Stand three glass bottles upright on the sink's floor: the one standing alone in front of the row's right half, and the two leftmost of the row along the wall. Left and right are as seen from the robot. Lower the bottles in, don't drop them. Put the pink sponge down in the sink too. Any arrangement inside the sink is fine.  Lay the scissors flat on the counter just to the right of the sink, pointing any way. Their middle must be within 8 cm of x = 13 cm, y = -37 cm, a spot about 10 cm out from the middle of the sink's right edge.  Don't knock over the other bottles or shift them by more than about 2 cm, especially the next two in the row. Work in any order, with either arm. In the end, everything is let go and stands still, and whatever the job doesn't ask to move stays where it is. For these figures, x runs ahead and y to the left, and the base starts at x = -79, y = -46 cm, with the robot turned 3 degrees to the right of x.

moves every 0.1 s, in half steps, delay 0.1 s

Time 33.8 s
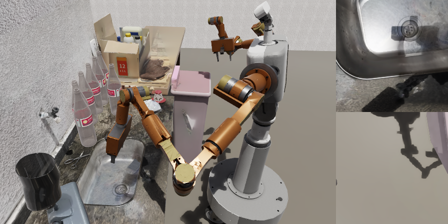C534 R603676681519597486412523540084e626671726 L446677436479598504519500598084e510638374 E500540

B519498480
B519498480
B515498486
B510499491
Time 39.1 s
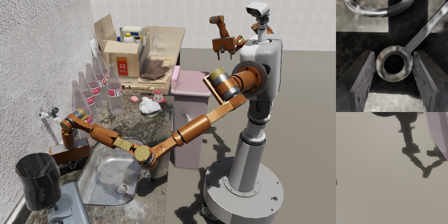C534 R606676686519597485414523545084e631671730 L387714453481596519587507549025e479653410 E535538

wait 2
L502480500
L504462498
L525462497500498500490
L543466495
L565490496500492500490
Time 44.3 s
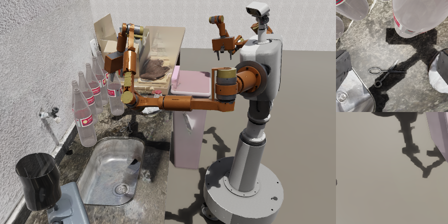C534 R605676686519597485414523545084e630671730 L428644550474595517559502581060e458635481 E536538

L468398565506500503500
L475426551
L483446538504502500500
L492474519
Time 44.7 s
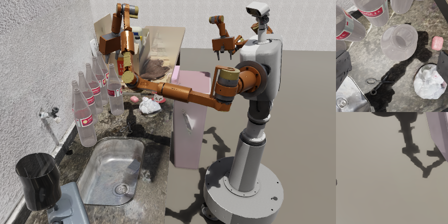C534 R605676686519597485414523545084e630671730 L422627562473594520560500580060e459619492 E536538

L499492506
L500500500
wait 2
L500520502
L501540506
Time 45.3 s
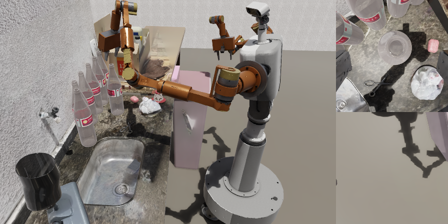C534 R605676686519597485414523545084e630671730 L422625564473594521560499580060e459618494 E536538

L497556508
L491564509
L489560511
L489552511
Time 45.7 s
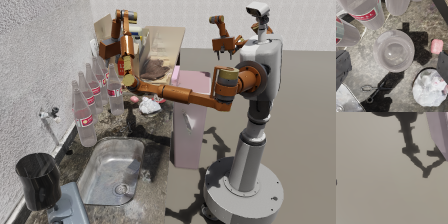C534 R605676686519597485414523545084e630671730 L421636566473594521561499579060e459624493 E536538

L493528505
L498510500
hold
hold
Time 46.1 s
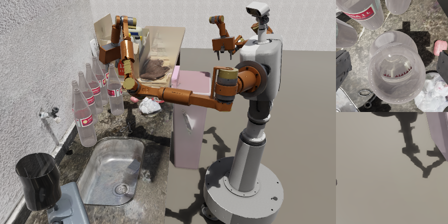C534 R605676686519597485414523545084e630671730 L420642567474594521560499580060e459628492 E536538

L500500500500500500460
L500500500500500500460
L500500500500498500460
L500500500500498500473
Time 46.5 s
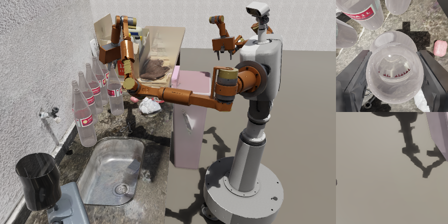C534 R605676686519597485414523545084e630671730 L420642567474594521561499580028e459628492 E536538

L500498500500500500473
L500500500500500500473
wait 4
L498490484
L496480467
L504476434500498500490
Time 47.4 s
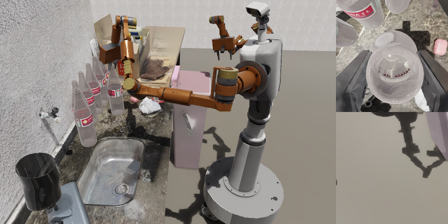C534 R606676686519597485414523545084e630671730 L420641565474594521561499580028e459628491 E536538

L507474404500494500490
L512480385500490500490
L515488375500488500490
L519490373500486500490
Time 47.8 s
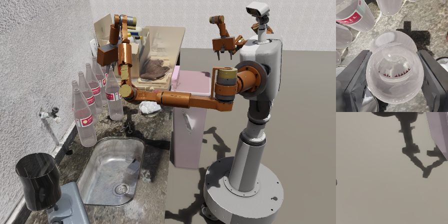C534 R606676686519597485414523545084e631671730 L422637545473594519557500582028e457630478 E536538

L517490371500482502490
L515494373500480502490
L513500373500480500490
L511508372500480500490
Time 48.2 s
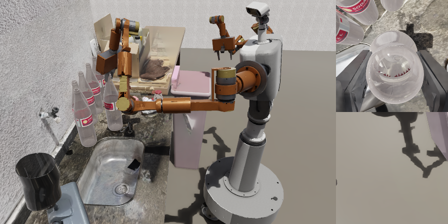C534 R606676686519597485414523545084e631671730 L426635519471594515546500589028e456634460 E536538

L509514372500478500490
L505522372500476500490
L501526373500476500490
L497534375500476500490
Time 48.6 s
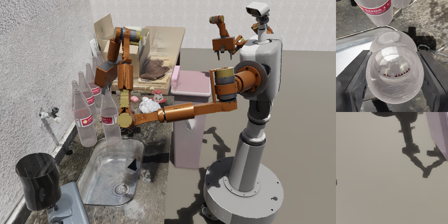C534 R606676686519597485414523545084e631671730 L428639492469594510531500595028e460639439 E535538

L497542377500476500490
L494548378500478500490
L492550378498480500490
L490552378498482500490
